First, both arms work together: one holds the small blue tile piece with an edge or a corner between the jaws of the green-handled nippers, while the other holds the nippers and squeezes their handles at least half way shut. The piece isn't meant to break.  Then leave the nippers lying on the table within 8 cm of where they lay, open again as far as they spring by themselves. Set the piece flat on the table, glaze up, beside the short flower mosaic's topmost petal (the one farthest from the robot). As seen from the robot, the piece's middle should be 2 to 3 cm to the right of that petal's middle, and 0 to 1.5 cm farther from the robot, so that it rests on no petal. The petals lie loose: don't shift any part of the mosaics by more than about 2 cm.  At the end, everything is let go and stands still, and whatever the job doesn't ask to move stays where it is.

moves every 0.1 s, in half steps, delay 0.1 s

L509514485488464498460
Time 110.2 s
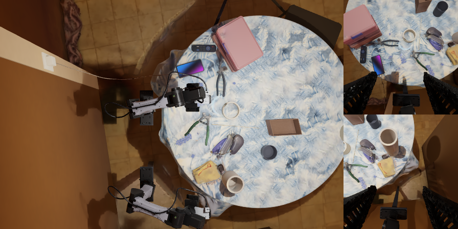C591 R546925133547588501502500400094 L545923271546589502502501400094

L516528470476428498460
L517558420467420502471
L516568385463420503491
L514576362462424507495
L514576360462424507500
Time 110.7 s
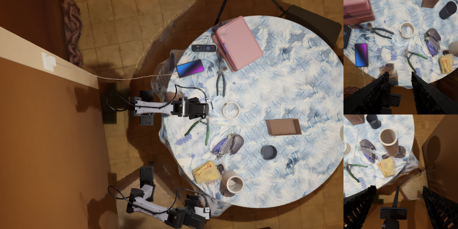C591 R546925133547588501502500400094 L546937251537593500532487406047

L520584361461422511500
L522596360463422515500
L521598357462422519500
L521596355464424520500
L516594359466428520500
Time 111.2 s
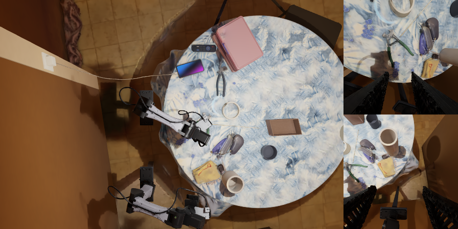C591 R546925133547588501502500400094 L548956221526596493566477428047

L511598356465432522500
L500602370475444524500
L492604380483456525500
L491604409493472525500
L493596428501482525500
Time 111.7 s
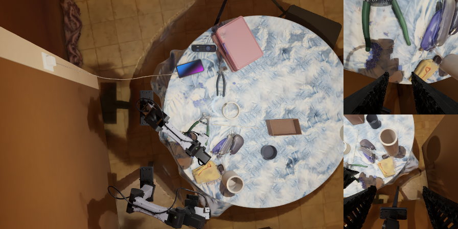C591 R546925133547588501502500400094 L548979198515599491586483452047

L500576447505490519500
L502560456505496515500
L498542467504498513500
L497534473504500513500
L495518481502500511500
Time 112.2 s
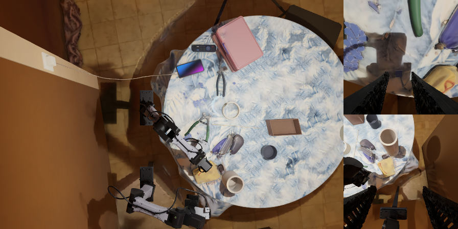C591 R546925133547588501502500400094 L549993191506600496588492454047

L492508486500500508500
L489500492499500506500
L489498492499500506500
L489498494501500506500
L487498493501500506500
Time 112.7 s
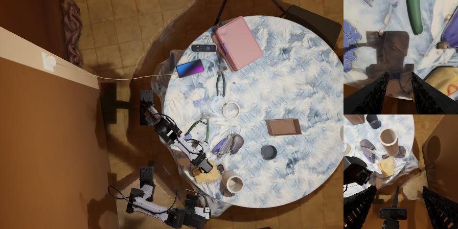C591 R546925133547588501502500400094 L550994190506600496588493453047

L489498496501498506500
L489500502503498507500
L491504506505498507500
L490504508505500505500
L495502507
